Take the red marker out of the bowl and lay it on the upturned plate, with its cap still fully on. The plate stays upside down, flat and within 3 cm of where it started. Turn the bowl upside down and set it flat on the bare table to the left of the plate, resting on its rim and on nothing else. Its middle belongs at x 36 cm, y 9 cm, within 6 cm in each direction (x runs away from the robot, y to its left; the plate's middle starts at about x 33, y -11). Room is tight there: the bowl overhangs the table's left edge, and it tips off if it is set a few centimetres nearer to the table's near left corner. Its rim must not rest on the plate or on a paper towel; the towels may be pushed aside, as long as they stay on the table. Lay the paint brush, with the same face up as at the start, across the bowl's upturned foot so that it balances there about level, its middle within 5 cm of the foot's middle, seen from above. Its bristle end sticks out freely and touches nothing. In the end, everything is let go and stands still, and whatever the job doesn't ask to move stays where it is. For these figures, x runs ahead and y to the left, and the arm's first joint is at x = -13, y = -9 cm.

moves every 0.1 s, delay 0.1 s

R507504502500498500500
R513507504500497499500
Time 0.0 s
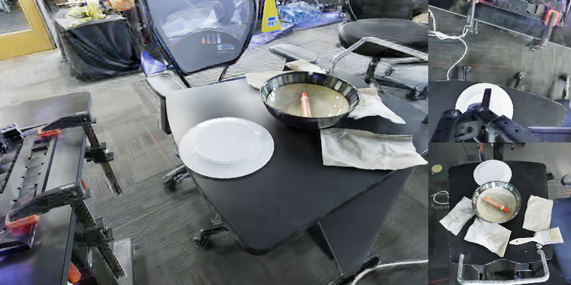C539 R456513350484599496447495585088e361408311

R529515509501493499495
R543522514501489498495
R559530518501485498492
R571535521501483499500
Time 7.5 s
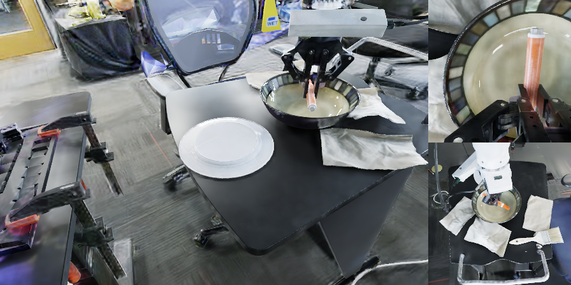C539 R544575378500600501402500521016e453441346

R497496499
R498499499
hold
R501502500
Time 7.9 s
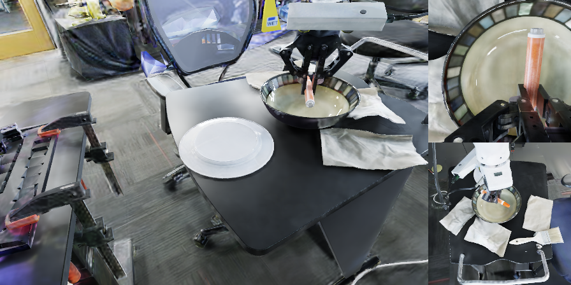C539 R543573378499600501402499521016e452439346

R502502500
R502501500
R503501500
R503501500
R503501500
R503501500
R503501500
R503501500
R503501500
R502501500
R502501500
R502501500
R502501500
R502493500
R501485500
R491471496500501500490
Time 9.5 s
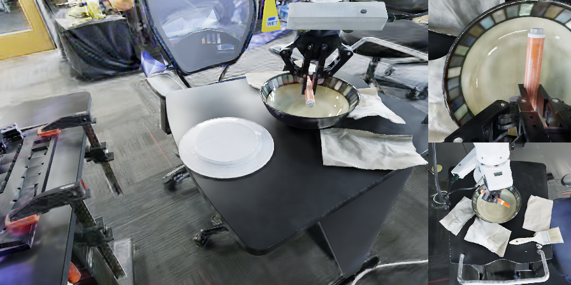C539 R543572378500600500402500521016e451438346

R479458490499502500490
R452463478499505501490
R428472467499508502490
R410485458499509502490
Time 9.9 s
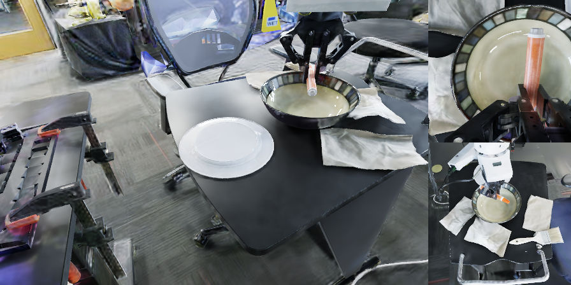C539 R541565376501600500403501523016e448433344

R402493454500510501490
R399497453500511500490
R399497454501511499490
R416514463501510499490
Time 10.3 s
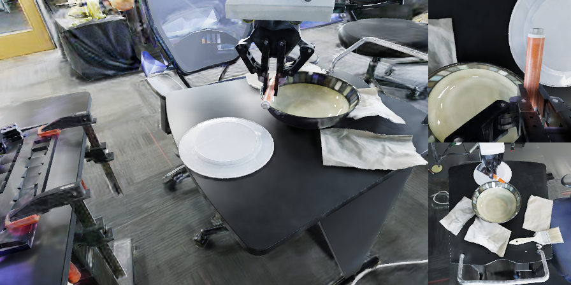C539 R518566364499600499405499530016e437421340

R433531472501508499490
R457540483501506499490
R475545491501505499490
R489536496501504499490
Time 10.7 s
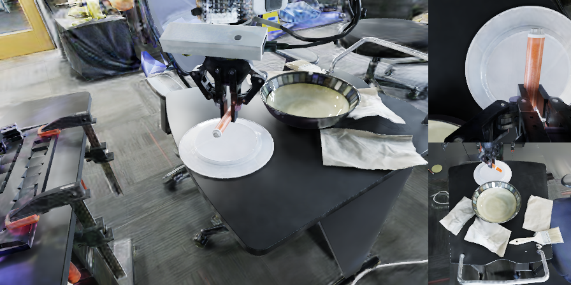C539 R501572357499600499406500535016e432417338

R496528499501504499490
R499520500501504500490
R501515501501503500490
R502509502502503500490
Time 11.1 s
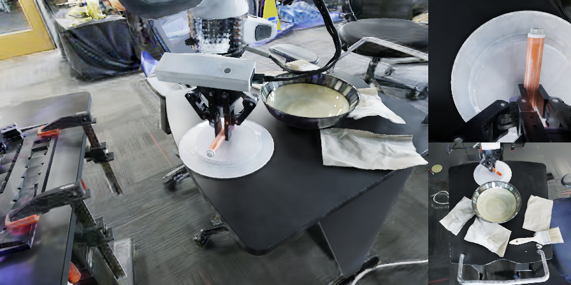C539 R498582355499600499406500535016e438422339

R502506502502503499490
R501503501502503499490
R501502500501503499490
R500501500501503500490
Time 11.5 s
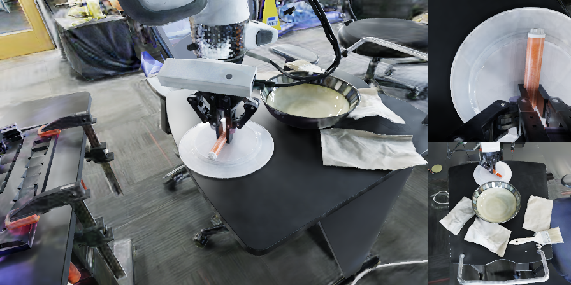C539 R498584356500600499406500535016e440424340

R500501500501503500490
hold
hold
hold
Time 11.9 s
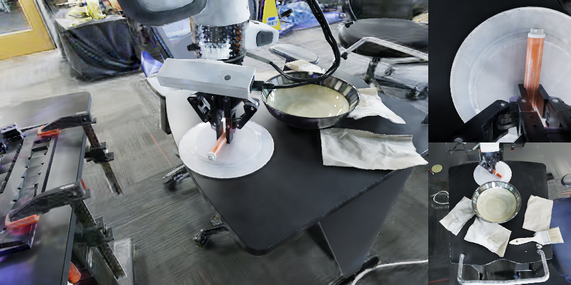C539 R498584356500600500407500538016e440424340

hold
hold
R499500500500499500521
R499500500500499500521
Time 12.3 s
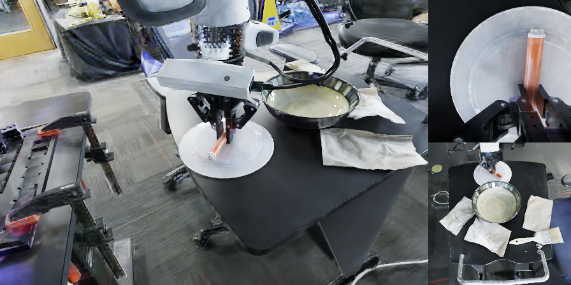C539 R498584356500600500408500538016e440424340

R499500500500500500521
R499500500500500500511
hold
hold
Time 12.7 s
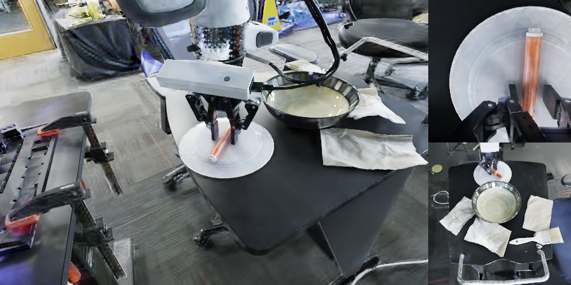C539 R498584356500600500407500538037e440424340

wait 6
R500492499
R500484499
R500466499
R499448499
R507432496502505503500
R516422493504511505500
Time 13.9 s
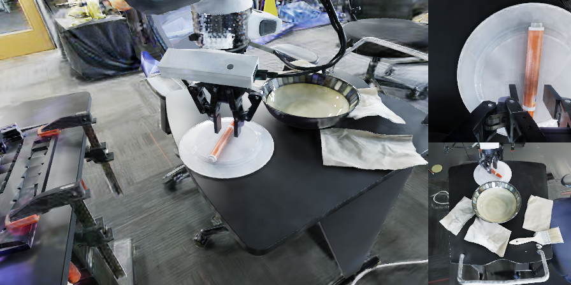C539 R500580357501600501407500538037e438422339

R533436489507520508500
R548455487510526510500
R558477488512530512505
R563495489513532514505
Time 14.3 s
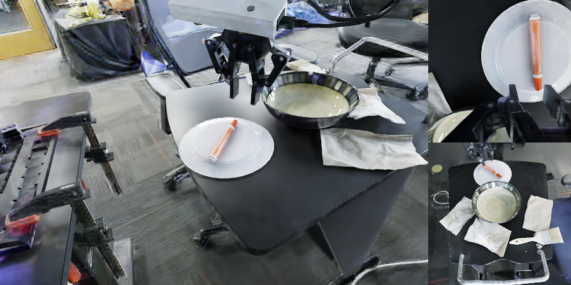C539 R510560354496600509417492555037e429415333

R567505491513533515505
R570511493513534515500
R572511495513534515500
R573510495514534515500
